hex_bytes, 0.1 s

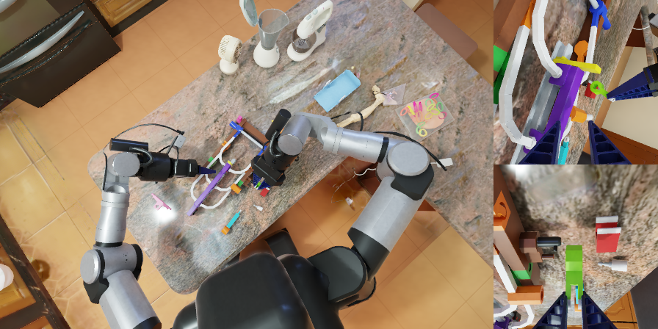R 39 889 76, -31 87 -39, 78 0 -63, 14. L -120 854 123, 80 59 6, 60 -80 -4, 27. Camera 960, 0 99 17, 100 0 0

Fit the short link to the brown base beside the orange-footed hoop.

811803824800800800FFF800800800800800800BDE
